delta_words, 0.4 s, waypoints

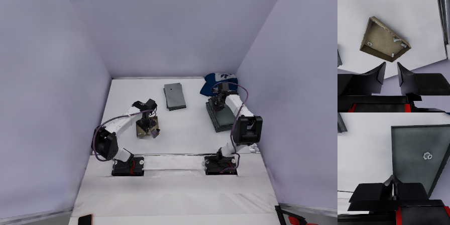R 331 855 509, -6 94 32, 98 0 18, 2. L -170 847 394, -1 100 -1, -67 -2 -74, 37. Camera 969, 0 87 50, 100 0 0

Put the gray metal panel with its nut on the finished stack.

R left 2 down 22 tipnear 3 tipright 1 close 2 L right 0 open 1
